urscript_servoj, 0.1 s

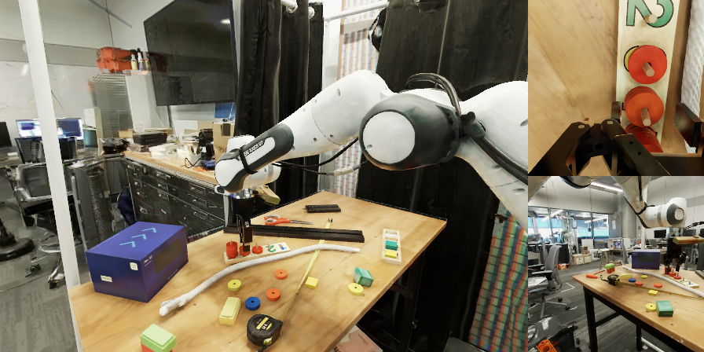R joints 6 40 -7 -80 6 120 -65, 728 6 46, 0 0 -100, -88 47 0, 51. Camera 125 469 470, 71 -66 -25, -68 -73 -3
servoj([0.0981, 0.6949, -0.1246, -1.4003, 0.1048, 2.0912, -1.1303])
rq_move(99)

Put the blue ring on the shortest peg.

servoj([0.1147, 0.6081, -0.1278, -1.4259, 0.0902, 2.0224, -1.1120])
rq_move(101)
